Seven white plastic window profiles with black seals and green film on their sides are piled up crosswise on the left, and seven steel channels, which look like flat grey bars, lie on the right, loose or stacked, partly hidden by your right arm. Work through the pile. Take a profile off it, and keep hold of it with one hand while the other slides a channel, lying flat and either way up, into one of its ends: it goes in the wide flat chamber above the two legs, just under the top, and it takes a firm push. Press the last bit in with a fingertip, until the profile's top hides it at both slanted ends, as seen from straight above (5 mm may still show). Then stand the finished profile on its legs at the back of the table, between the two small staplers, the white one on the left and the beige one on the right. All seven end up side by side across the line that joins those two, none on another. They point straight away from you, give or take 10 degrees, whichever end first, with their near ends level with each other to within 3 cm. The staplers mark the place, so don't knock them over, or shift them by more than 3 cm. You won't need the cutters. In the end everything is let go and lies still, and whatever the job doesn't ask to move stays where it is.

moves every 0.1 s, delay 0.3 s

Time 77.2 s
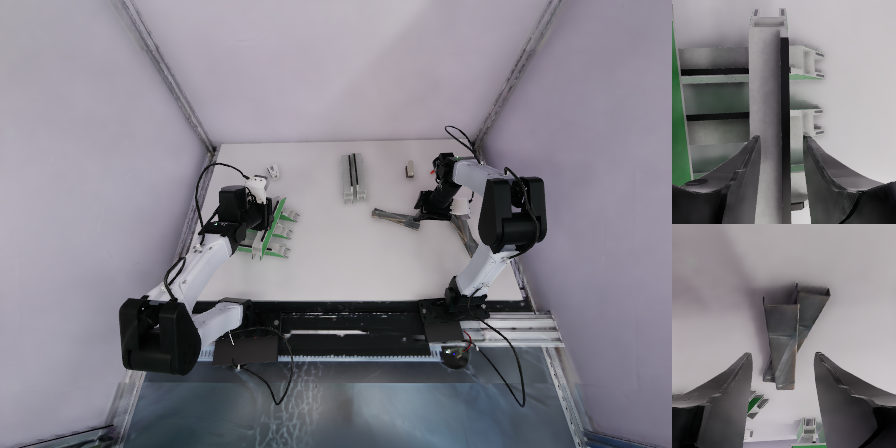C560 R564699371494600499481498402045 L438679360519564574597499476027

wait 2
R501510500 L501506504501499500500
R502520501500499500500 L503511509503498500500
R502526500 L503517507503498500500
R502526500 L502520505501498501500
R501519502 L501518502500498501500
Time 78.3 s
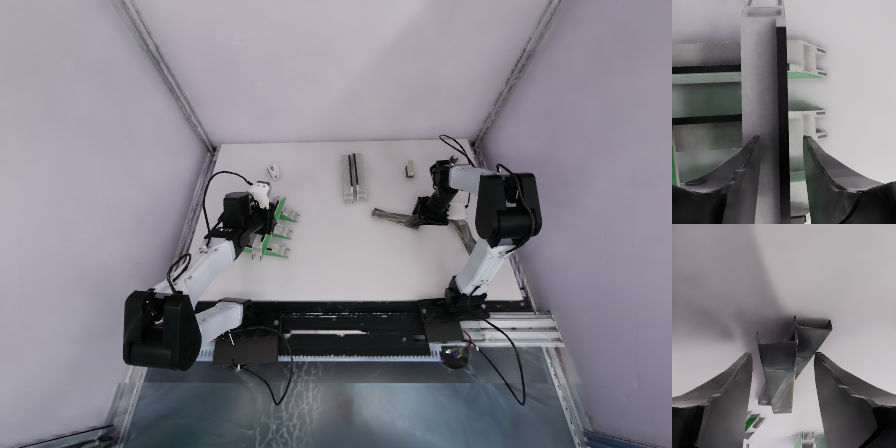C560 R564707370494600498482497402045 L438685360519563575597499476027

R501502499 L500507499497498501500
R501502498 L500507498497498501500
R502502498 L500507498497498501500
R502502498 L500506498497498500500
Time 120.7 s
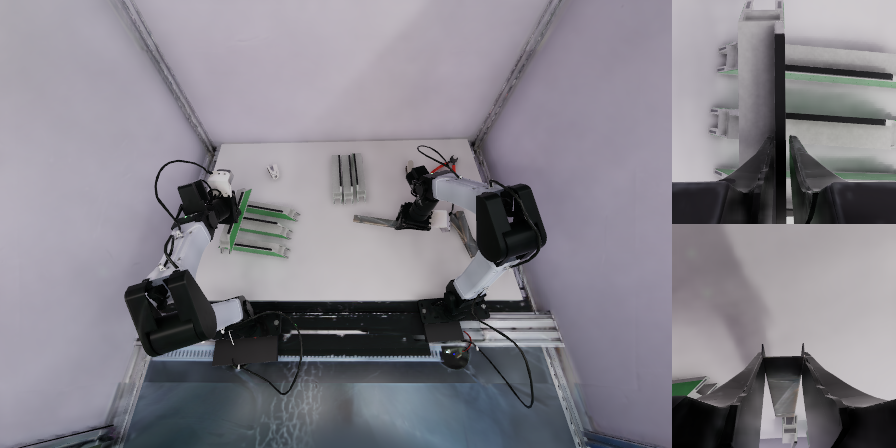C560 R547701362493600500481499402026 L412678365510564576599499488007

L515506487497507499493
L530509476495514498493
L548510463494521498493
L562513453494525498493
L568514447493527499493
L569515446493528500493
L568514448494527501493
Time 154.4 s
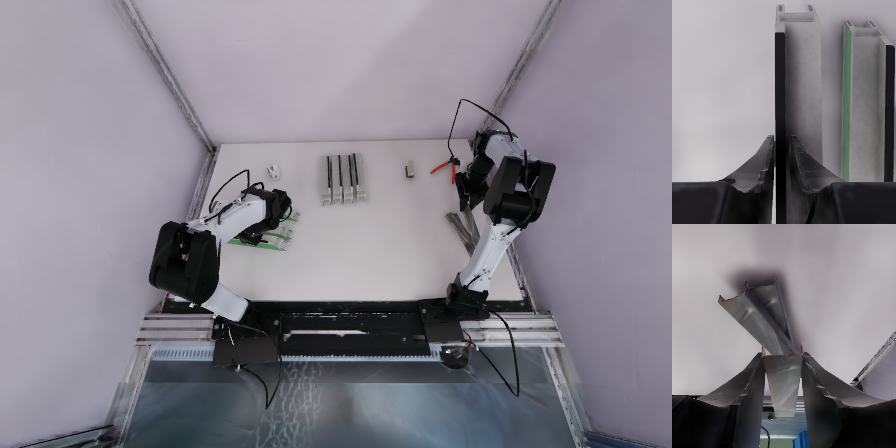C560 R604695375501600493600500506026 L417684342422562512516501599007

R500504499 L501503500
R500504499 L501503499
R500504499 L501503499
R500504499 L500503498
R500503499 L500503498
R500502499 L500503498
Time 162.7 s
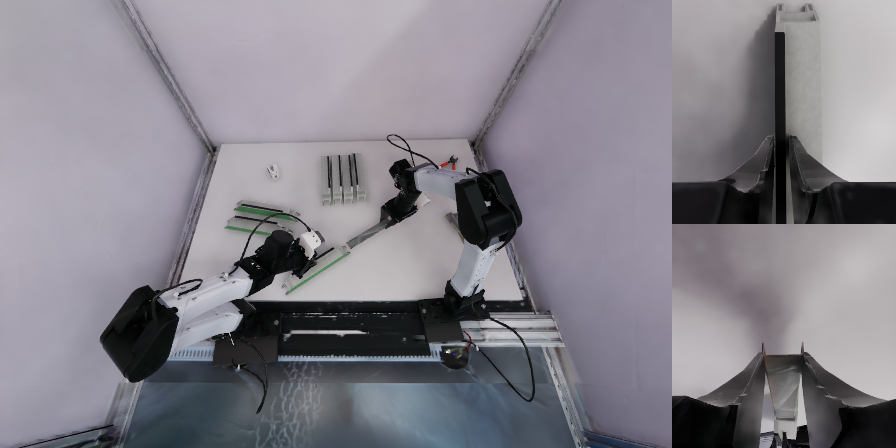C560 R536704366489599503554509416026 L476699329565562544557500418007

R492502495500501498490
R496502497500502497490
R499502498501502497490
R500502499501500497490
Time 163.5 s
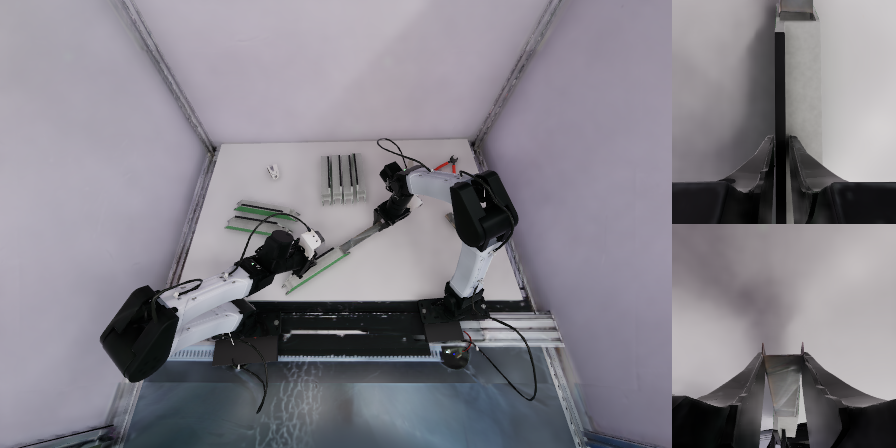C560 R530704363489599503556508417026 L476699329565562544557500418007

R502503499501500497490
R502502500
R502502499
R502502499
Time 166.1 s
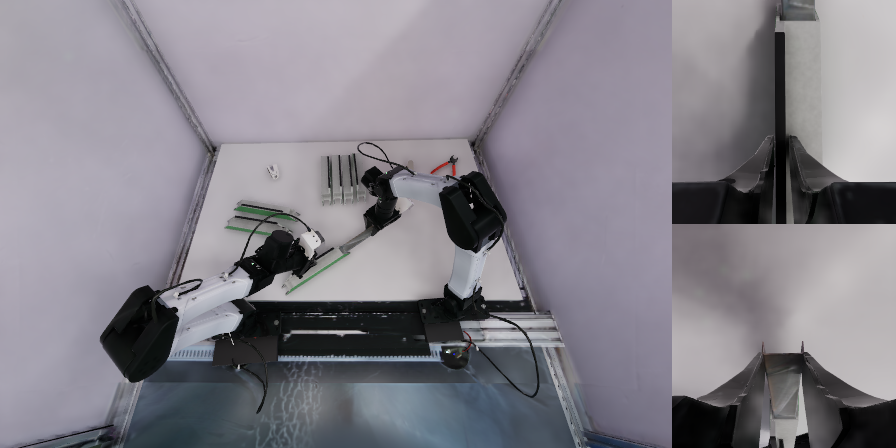C560 R521703357501600503557501418026 L476699329565562544557500417007

R473502483495502504490
R477502487494501505490
R480502487493500507490
R481501489492500507490
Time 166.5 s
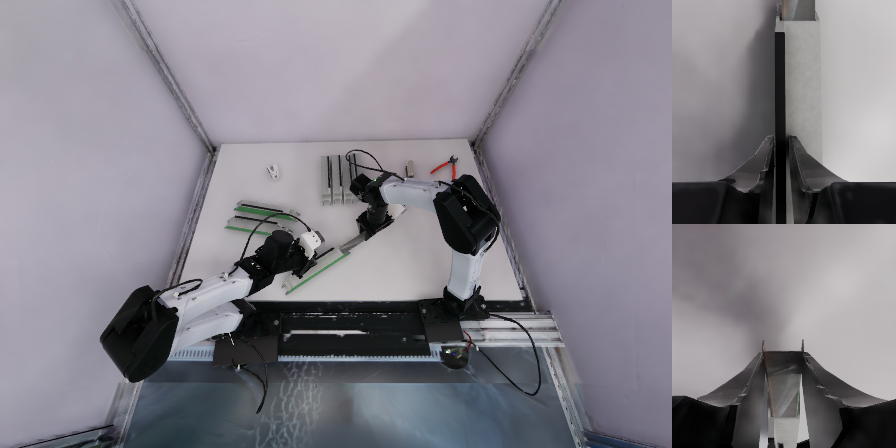C560 R518704354506600505556501417026 L476699329565562544557500417007

R491504496492499508514
R501507504491499510513
R515510513490499511512
R532512524491499510500
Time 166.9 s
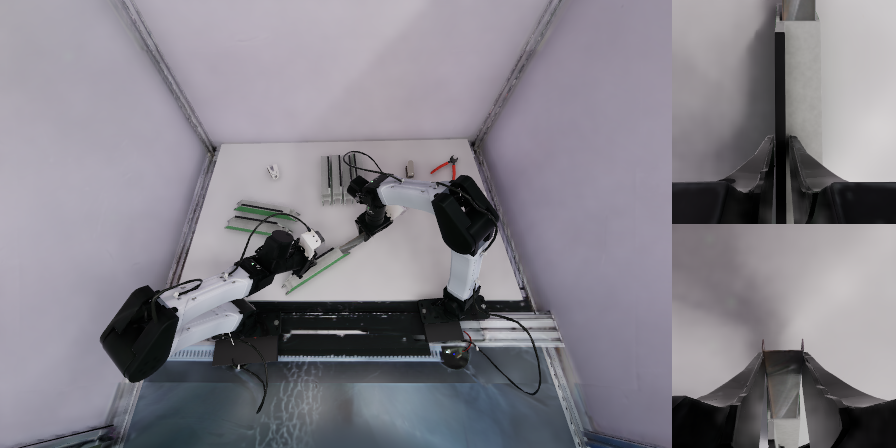C560 R517704353508600505555500417026 L475699329565562544557500417007

R539513525492500508500
R535514519493498507500
R519510507495496506500
R507508500496495506500
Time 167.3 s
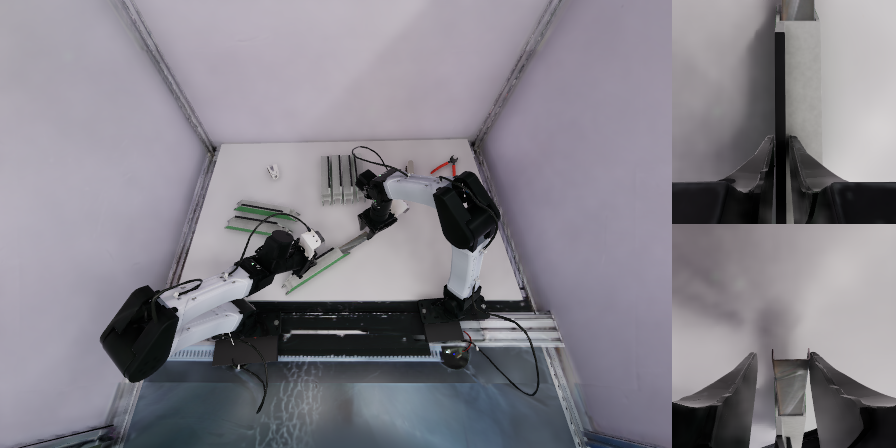C560 R521705358500600499554499416037 L475699329565562544557500417007

R501506496496496505500
R501505496496497504500
R502505497496498503500
R502505497497499503500
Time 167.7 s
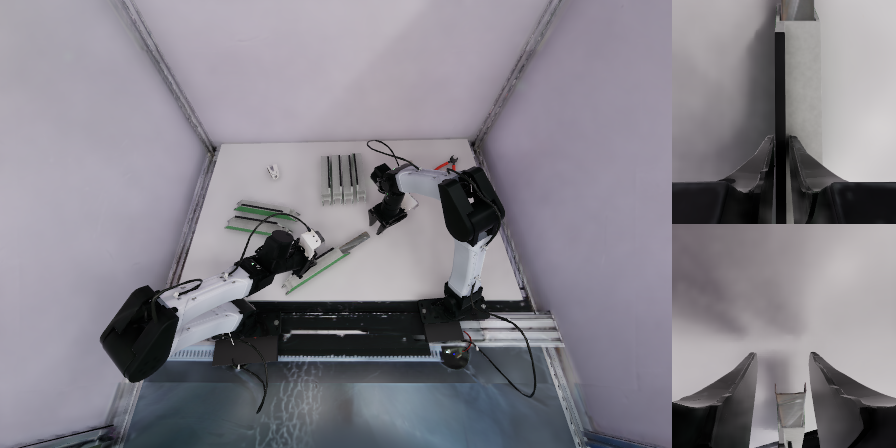C560 R528707362497600497554499416037 L475699329565562544557500417007

R502505498497499503500
R502503499
R502501501
hold
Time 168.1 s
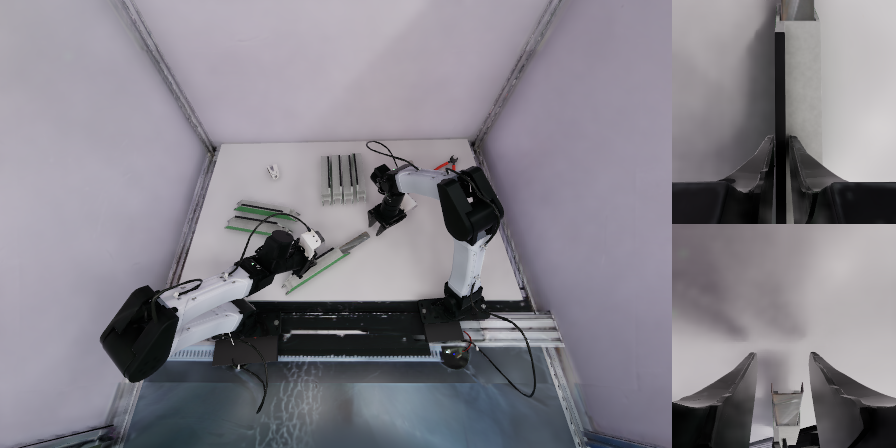C560 R528707361495600495556498417037 L475699329565562544557500417007

hold
hold
hold
R496501497500501499462
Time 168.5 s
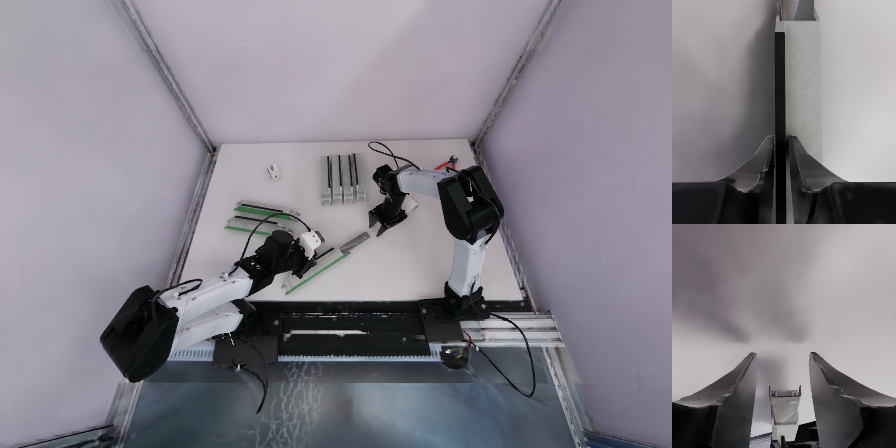C560 R528708361493600494556498417037 L475699329565562544557500417007

R492502494500501499462
R486502490500500499476
R481501487
R475498483499500502500
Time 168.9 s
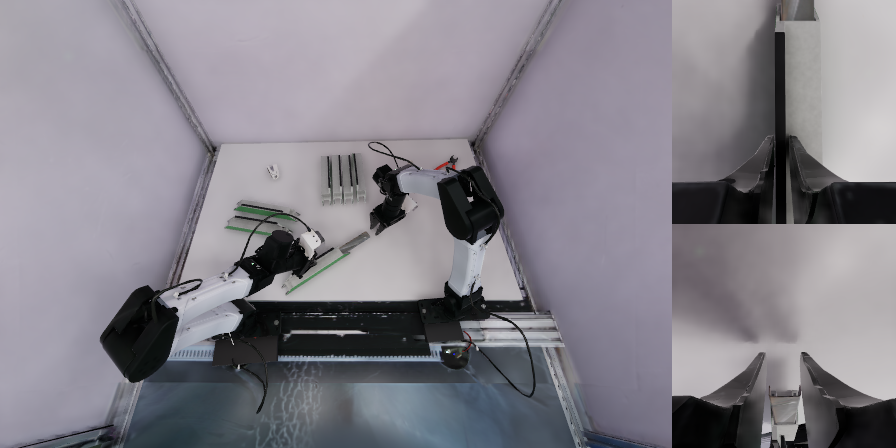C560 R528708361493600493556498417000 L475699329565562544557500417007

R473495481497501505500
R472492480495501507500
R470489480494501509500
R464489477495500509500
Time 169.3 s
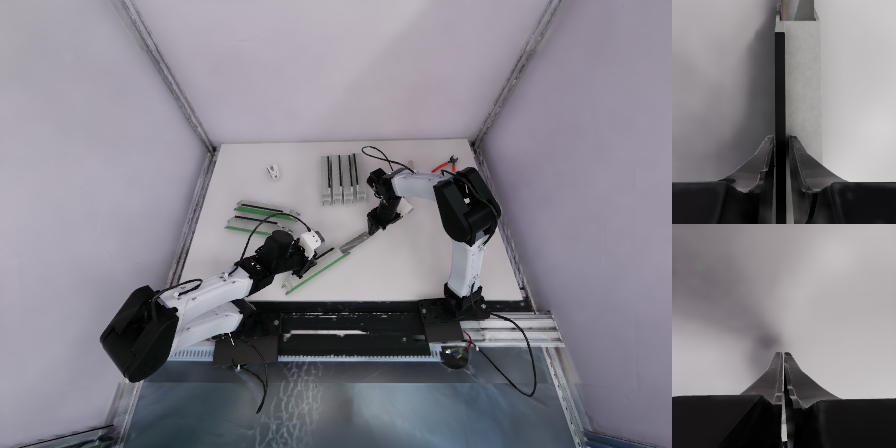C560 R523709356493599492558498418000 L475699329565562544557500418007

R459489474496500509500
R458490474497500507500
R459490475497500507500
R460490477498501506500
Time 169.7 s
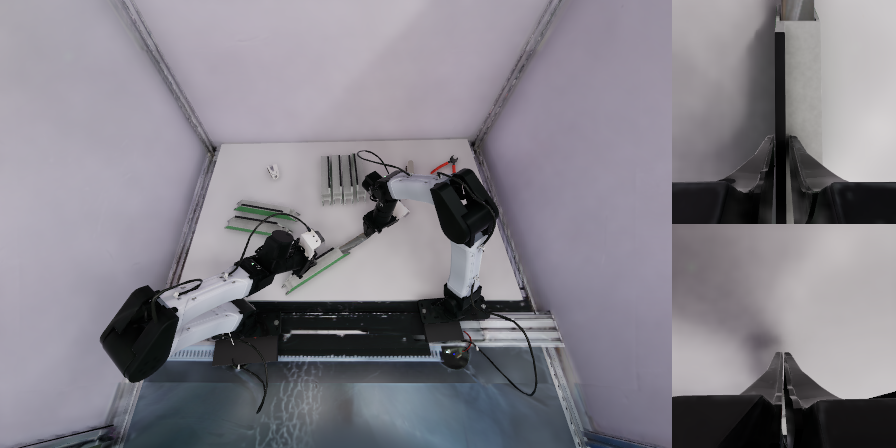C560 R518708353491599490557497418000 L475699329565562544557500418007

R459491478498501506500
R458491478498501506500
R457490479499501506500
R456490480499501506500
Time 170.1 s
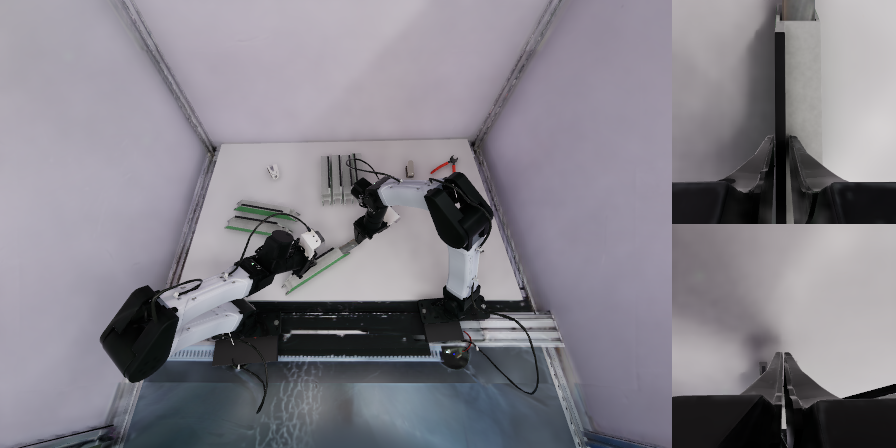C560 R510708348490599490558497418000 L475699329565562544557500417007

R455490481499501507500
R460489485498501508500
R466488488498500509500
R491490502501501503500
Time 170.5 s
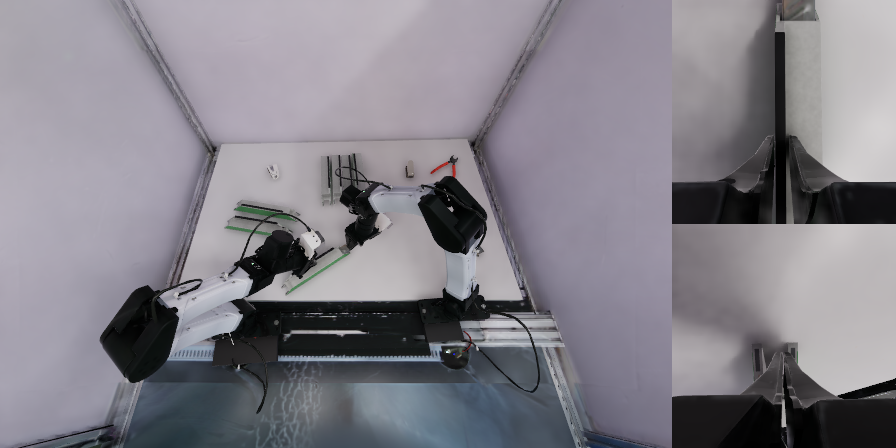C560 R504708343490599490558497419000 L475699329565562544557500417007

R514492516505501495500
R519490519505501495500
R522488521505501496500
R516487518505500498538
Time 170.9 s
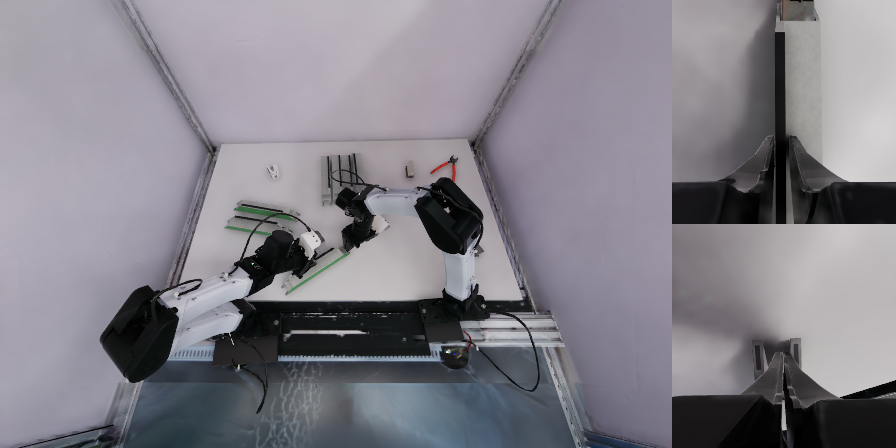C560 R502709342491599490556497418000 L475699329565562544557500418007

R508486511504499499538
R502486505504498500531
R500486504504499500500
R499486504504499500500
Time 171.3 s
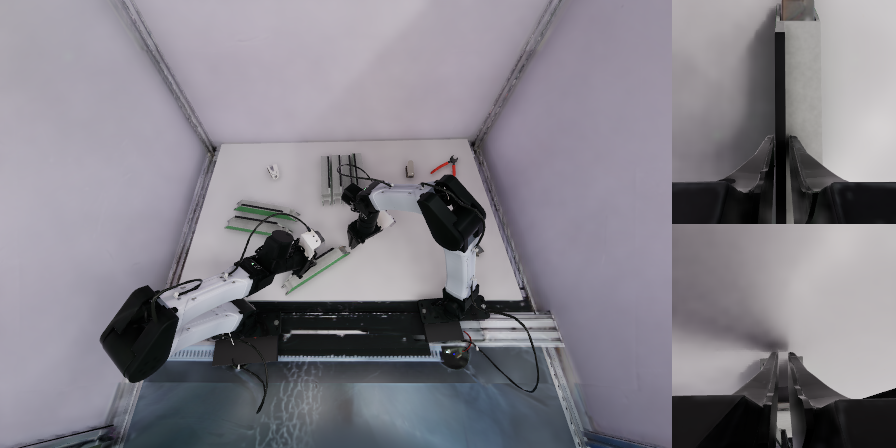C560 R508709347494599491555496416036 L475699329565562544557500418007

R499486504504499500500
R499487504504499501500
R498490504
R498495503
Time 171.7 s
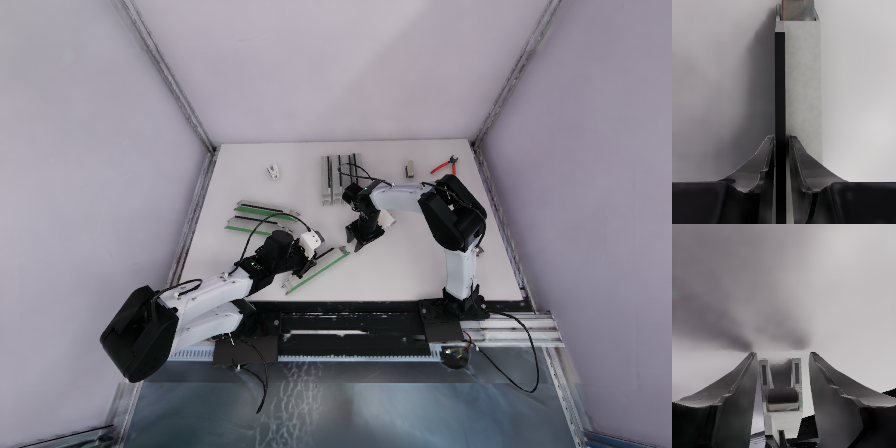C560 R508709347495600492555496417037 L475699329565562544557500418007

R499500501
R499502500
R500502500
R499502500
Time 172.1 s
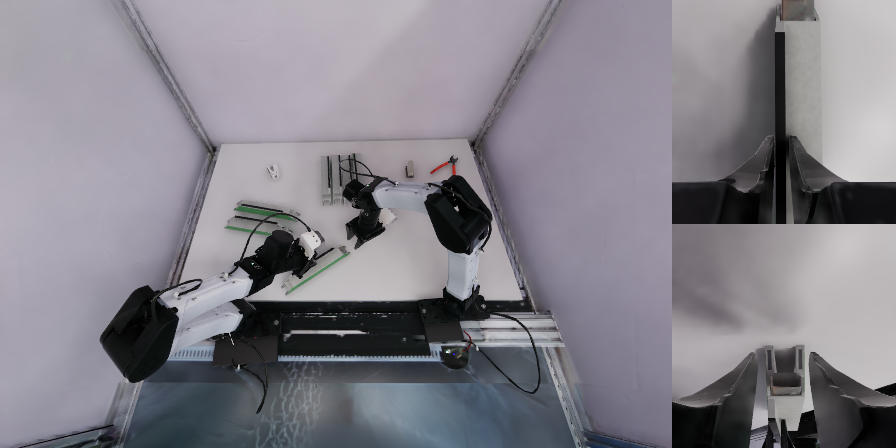C560 R508705348494600495556499417037 L475699329565562544557500418007

hold
R499502500
R500502499
R500502499
R500502499
R500502499
R500502499
R497501496498500500462
R495501493497501501463
R489501489498501501476
R484501485
R480501483499501502500
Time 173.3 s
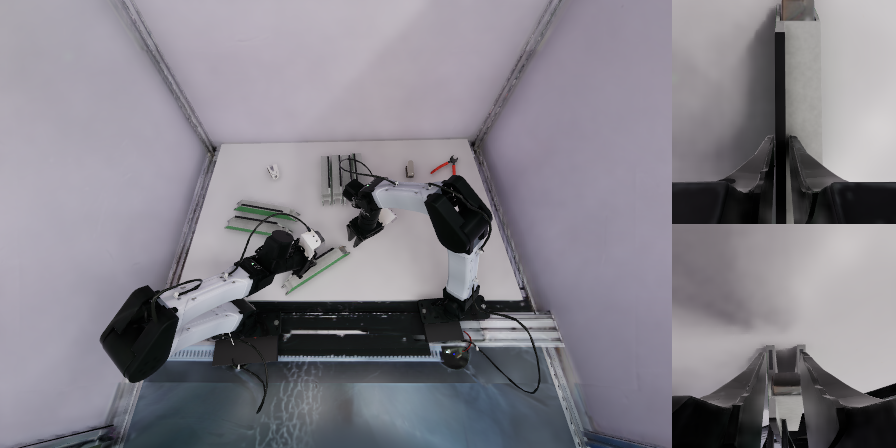C560 R508705348494600495556500417012 L475699329565562544557500418007

R478501484
R476499486499502505500
R473497486497502508500
R470495486496501510500
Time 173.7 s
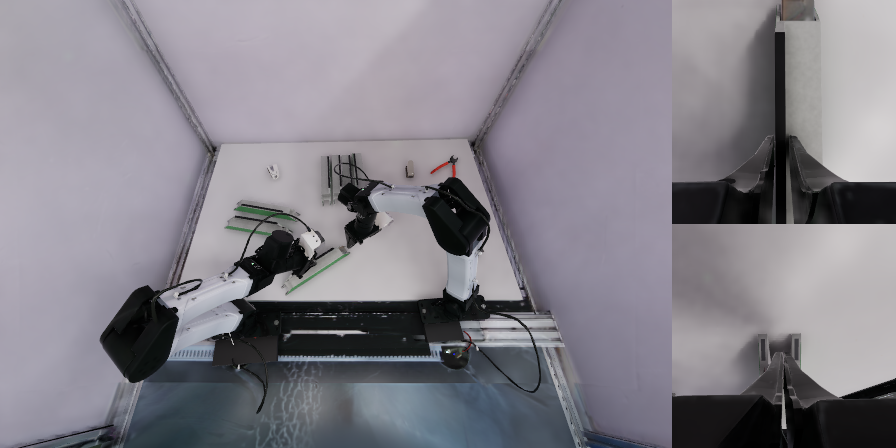C560 R505705344494600495558499418000 L475699329565562544557500418007

R465493484495500513500
R460492480495499514500
R459491480496499514500
R461490481495499515500
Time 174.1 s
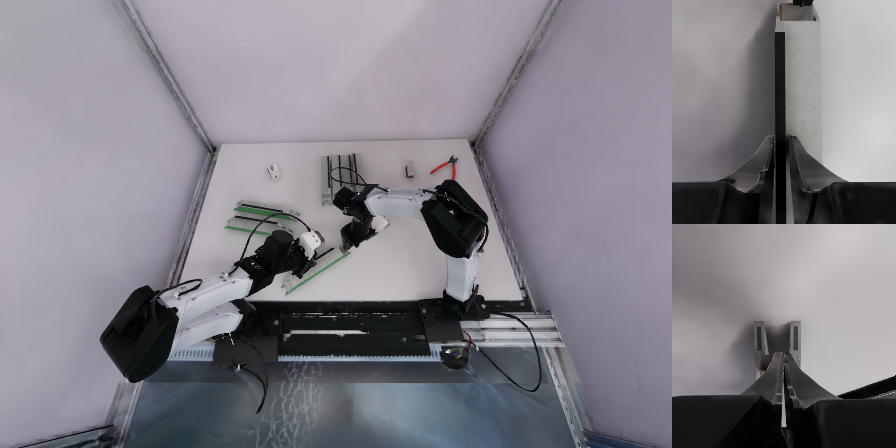C560 R501705341492600495557501418000 L475699329565562544557500418007

R459488480494497517500
R457486478493496519500
R454485477492496520500
R485490495495498510500
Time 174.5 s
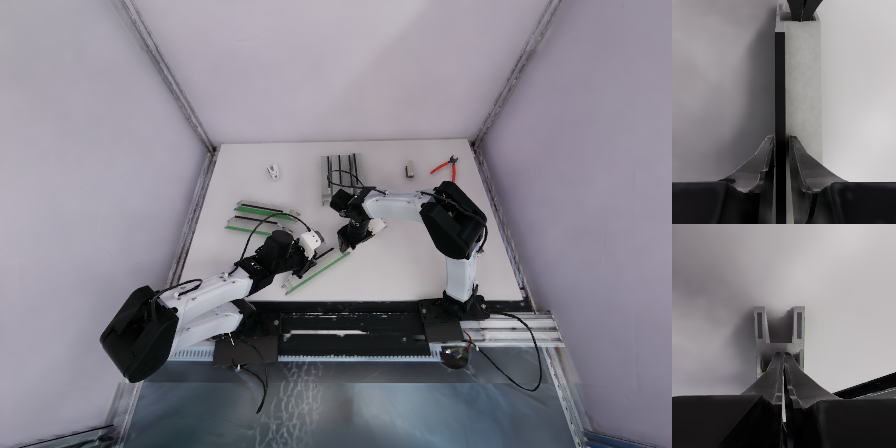C560 R499705340491600496556502417000 L475699329565562544557500418007

R517495514498500500500
R521477516497500499500 L501494500
R524460516496501498500 L501488500
R514450509497501500500 L501482500
R506448497497499501500 L501479500
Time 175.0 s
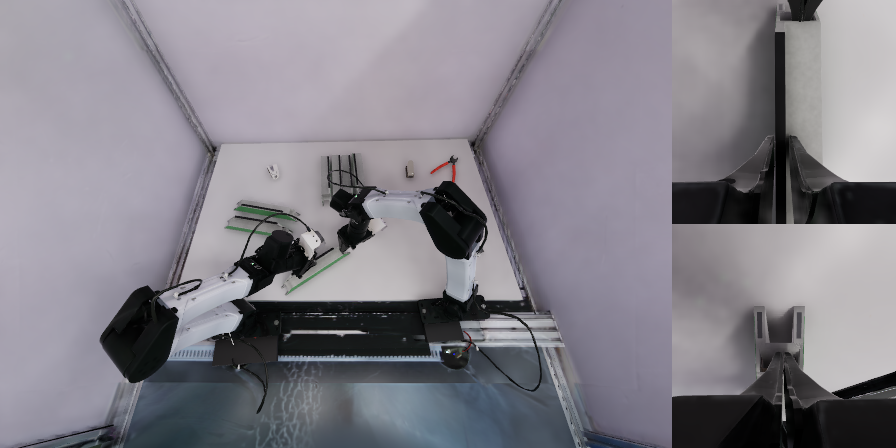C560 R500705341490599495557501418000 L475699329565562544557500418007

R504463490497499501500 L503480503
R505478490496500500500 L506480507503500498493
R505491490496500500500 L509480510505500496493
R503494492497500500500 L510479512507500495493
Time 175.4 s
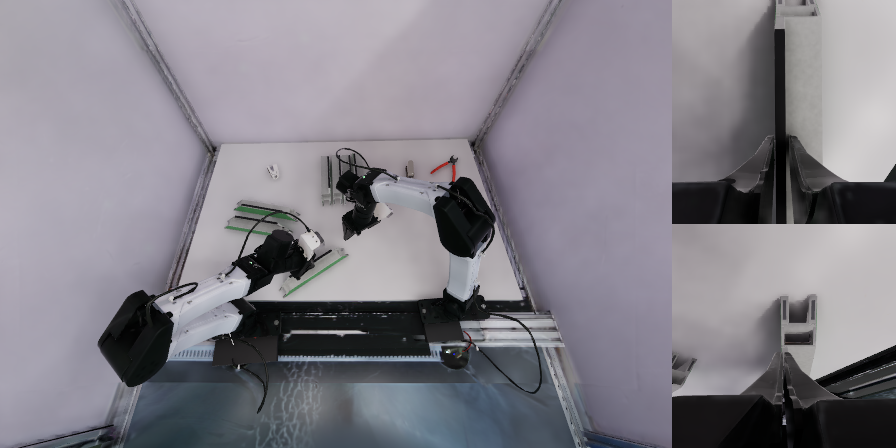C560 R502693347490599495555501417000 L473699327562567541557498418007

R501494495 L511479513507500495493
R500493495 L511479513507500495493
R500494496 L511479513507500494493
R499494498 L511480513507500494493
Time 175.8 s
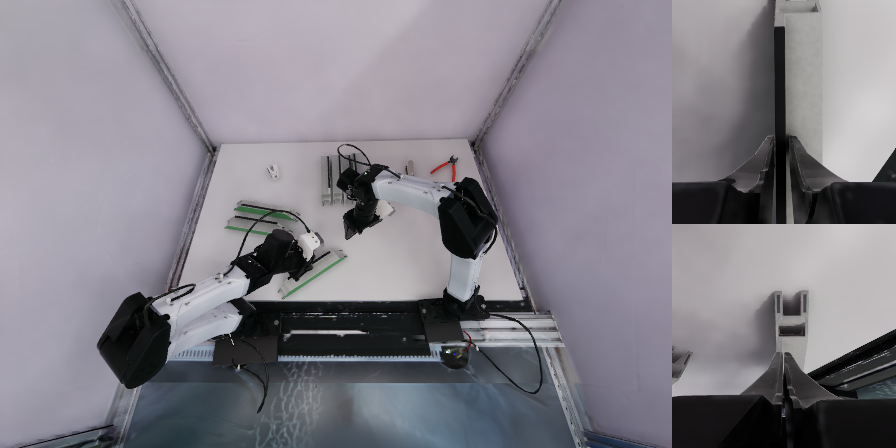C560 R504690345492599493556499417000 L472699326560569539557497418007

R499495499 L511480514508500494493
R499498500 L511481514508500494493
L511481513508500494493
L511482512507501494493
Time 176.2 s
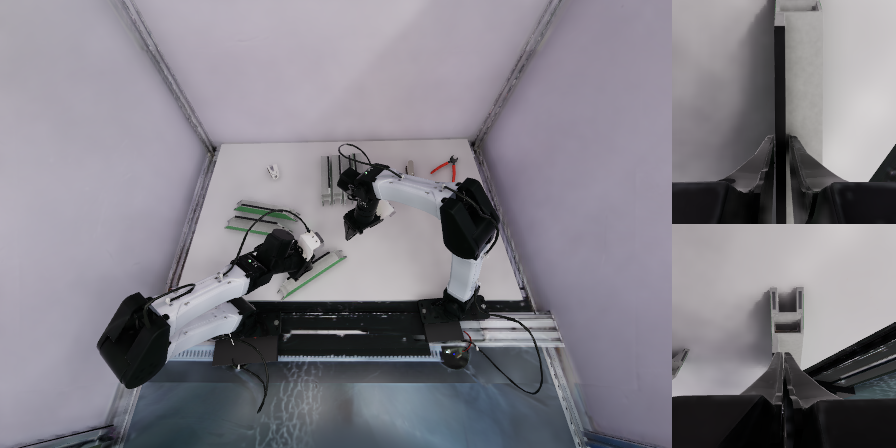C560 R504689345491599492556498417000 L472699325559570539557496418007

L511483511507501494493
L509486509506501495493
L507490506505501496493
L505495503503501497493
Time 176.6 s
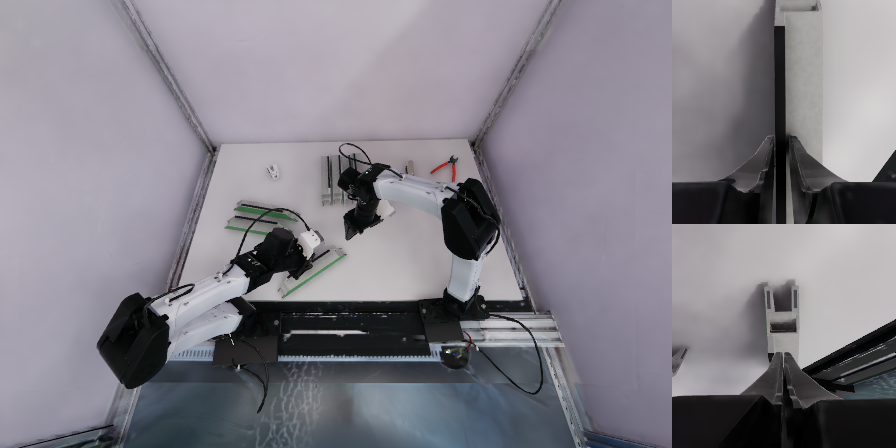C560 R504689344490599492556498417000 L473697327560569541558498419007

L503498501
hold
L500502498
L499503497
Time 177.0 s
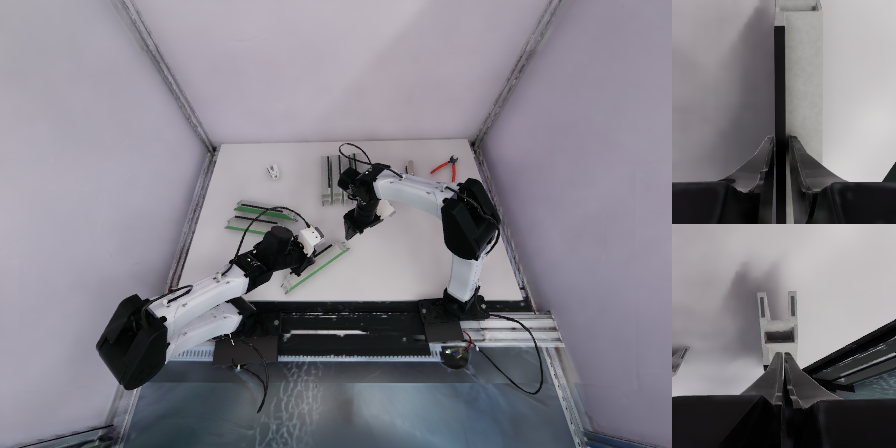C560 R504689344490599492556498417000 L475694329563564544558500418007

L499503497
L499503497
L499503497
L499503497
L499503498
L498503498
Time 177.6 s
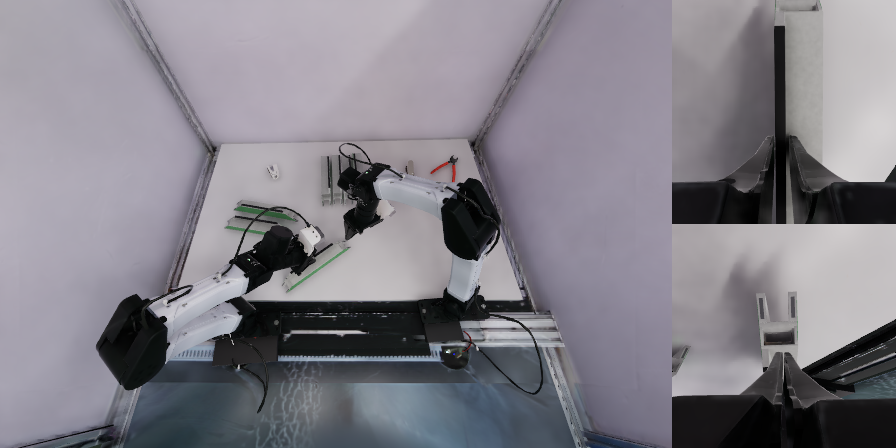C560 R504689344490599492556499417000 L475694330563564544558500418007

R513501509 L498503498
R527501518500499500500 L498503498
R548502526500492500540 L498489507
R565504532501486499540 L498474515
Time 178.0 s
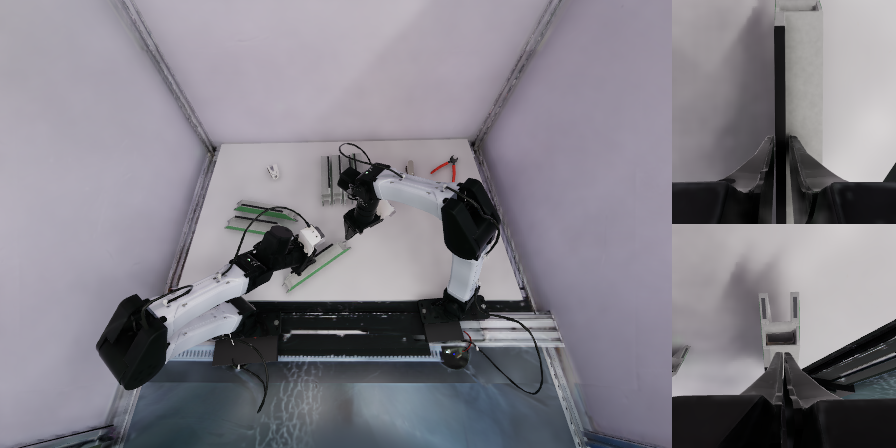C560 R504689344490599492556499417000 L475694329564563544557499418007

R571505524501476499540 L497461532499496501493
R570506514500469498510 L496452547501493501493
R567507507500464498506 L491468559500485502493
R567508505500462497500 L486487564499479503493
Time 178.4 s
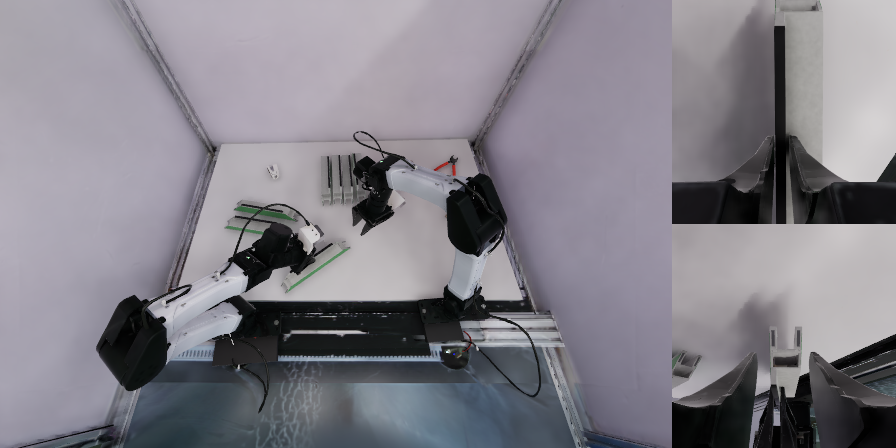C560 R515689354489599492559501419039 L475691331563564543558498419007

R569510506500462497500 L482501569498474503493
R570511506500462496500 L480501577499469502493
R570512506500462496500 L480493585503465501493
R570514507499462495500 L481486591506463500493
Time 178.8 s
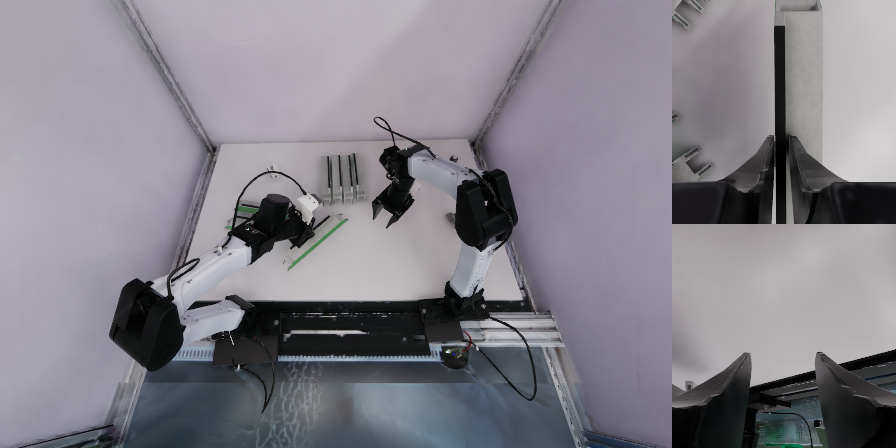C560 R535689361490599492582504443046 L473683350555566551570497429007

R569515508498462495500 L480485592507462500493
R569515509498462495500 L477487591507462500493
R568513511499462496500 L474489588506461500493
R568510514500462496500 L473490586505461501493
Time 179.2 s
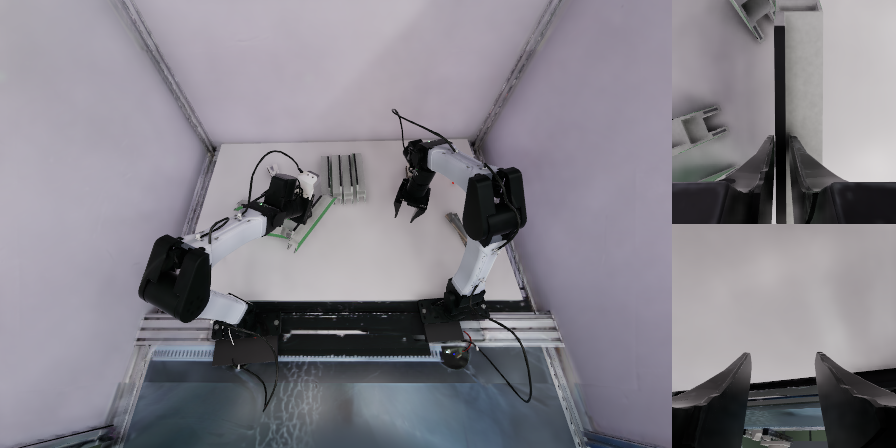C560 R552691364493600493595505468046 L470684369538569562586498449007

R567509515500462497500 L473493580504463501493
R567510516500462497500 L474497573503465502493
R564511514500464497500 L477509557501472502493
R560511514500465497500 L480520546500479503493
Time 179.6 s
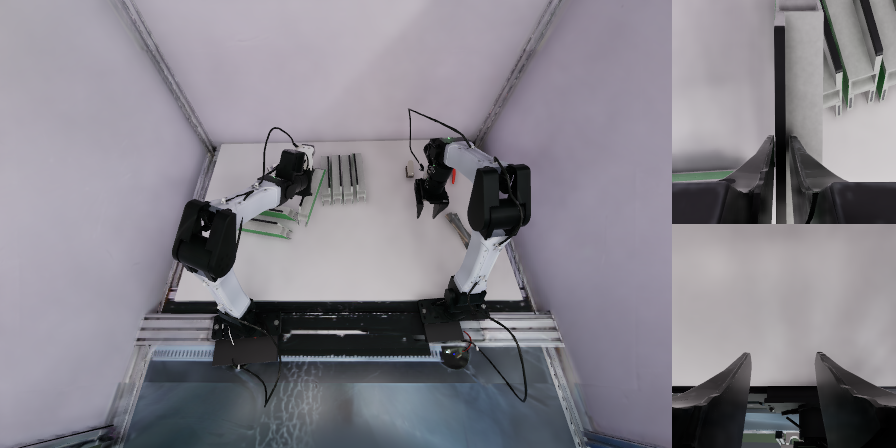C560 R570693368497600493600503500046 L468683396517566573598498478007

R547513511500472497500 L484528536499486503493
R537516510500477497500 L487530533500490504493
R523514506499485498500 L490525528501492503493
R515511503499491498500 L492519525503493503493
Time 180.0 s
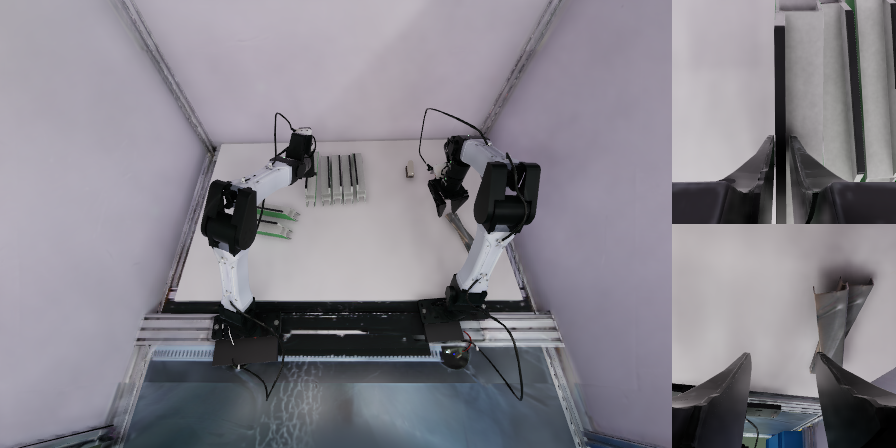C560 R589695372501600493594502533046 L466688415501566575600498500007

R510509501499496498500 L494511521504493502493
R509507500 L495506519506493502493
R508506499 L495502517506493502493
R508506498 L495505514506494502493
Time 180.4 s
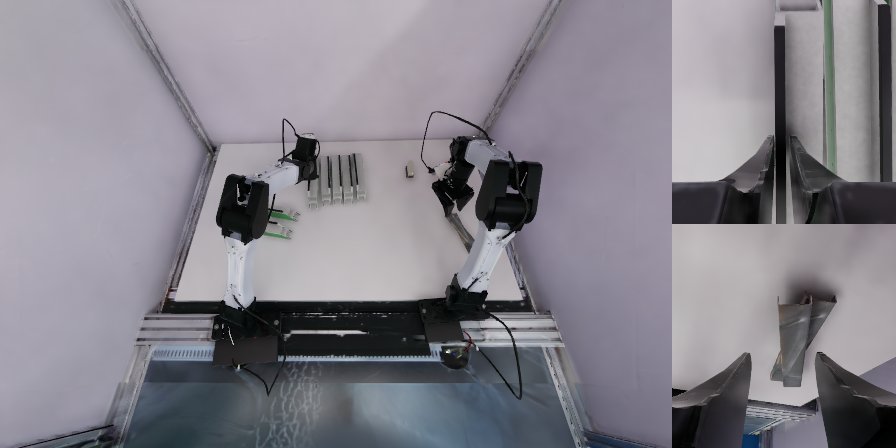C560 R593697373502600494590501545046 L466698419499569572600500501007

R507506497 L494505511504494502493
R505506497 L493504510504494502493
R502504497 L492505508503494503493
R500503497 L492505507502494503493
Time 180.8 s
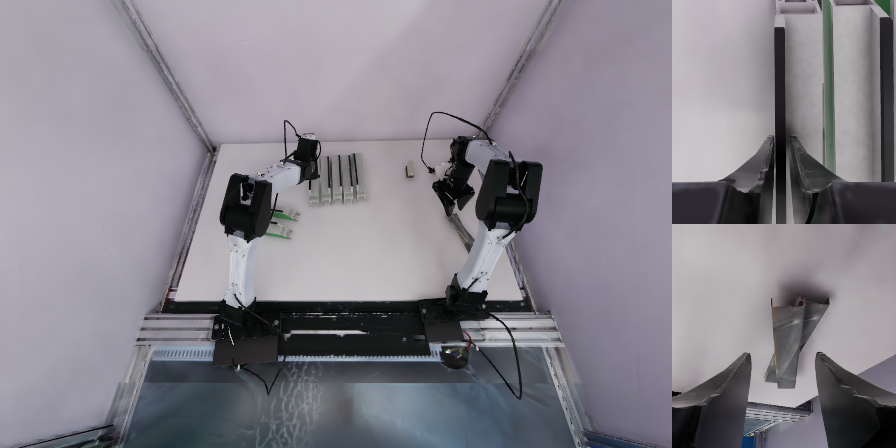C560 R594698374503600494589500546046 L467699422499567574600499502007

R499502497 L492505507502494503514
R499501497 L492505506502494503513
R499500498 L492505505502495503512
L494505501500497503500
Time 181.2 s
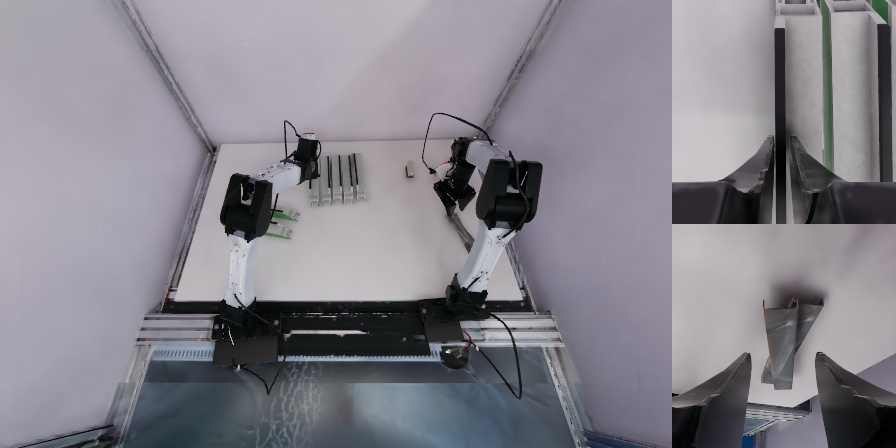C560 R595698374504600494589500545046 L467699422499566575600498503007

L495505498498499502500
L497505496
L498505496
L500489497500501500500
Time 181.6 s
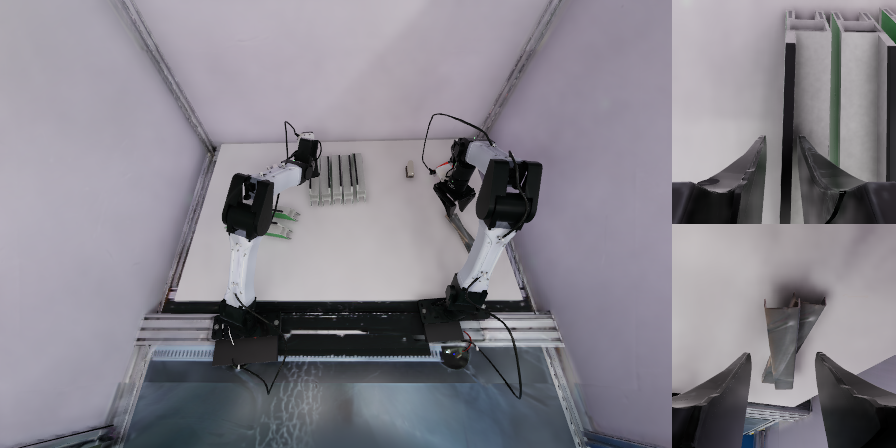C560 R595699374504600493589500545046 L465699425494563577600500508019

L501473500503501499500
L501456501506501498500
L500438502510500497500
L491433493511500496500
L482430485511500496500
L473443473509497497509
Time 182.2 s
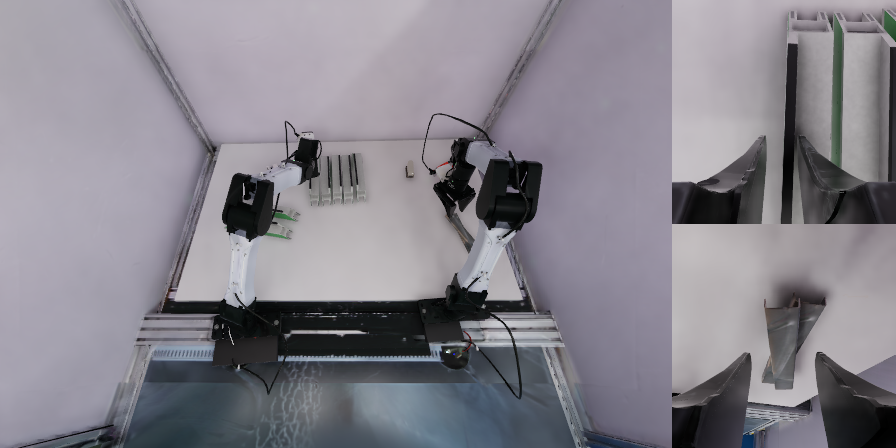C560 R595699374504600493589500545046 L465698425494563577600500508019

L467461468506495498509
L466479468503487498506
L467490469501479498500
L469493470501473498500
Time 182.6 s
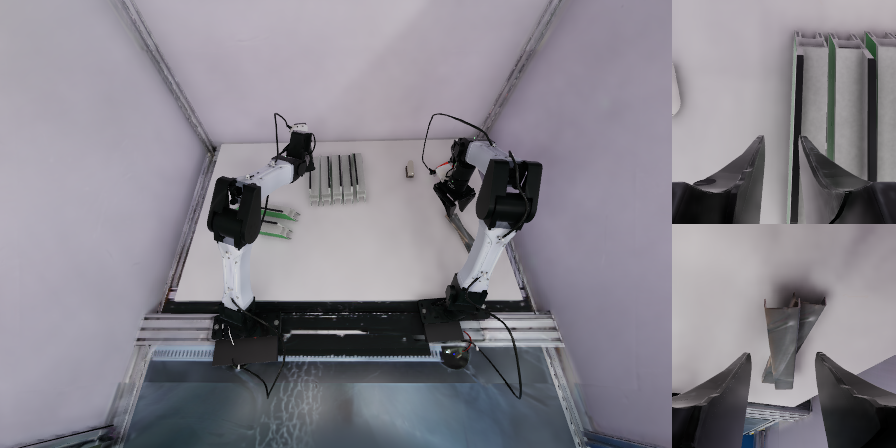C560 R595699374504600493589500545046 L461684420494558581600497509024

L468495466500469498500
L466495463499467498500
L468495460499466499500
L469496458499466499500
